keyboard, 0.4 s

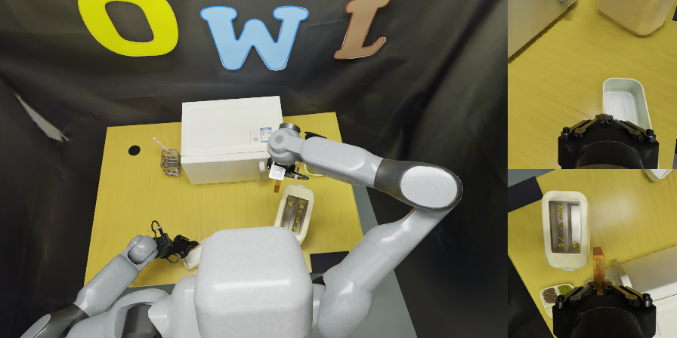R 83 1016 454, 4 98 18, -97 0 25, 12. L -246 1306 257, 55 80 25, 50 -6 -87, 1. Camera 1356, -1 91 42, 100 1 0

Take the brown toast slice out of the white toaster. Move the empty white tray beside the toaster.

R> a6 r10 w21 x12 L> d23 f1 s4 e3 x1
